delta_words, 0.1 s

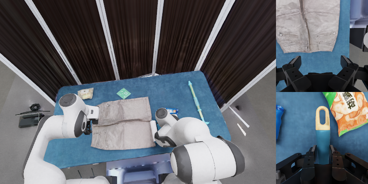R 195 1121 329, 24 97 2, 12 0 -99, 27. L -299 868 282, -1 100 1, 5 1 -100, 85. Camera 1181, -2 87 50, 100 2 0

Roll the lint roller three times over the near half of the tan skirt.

R left 8 up 23 near 1 tipaway 0 close 27
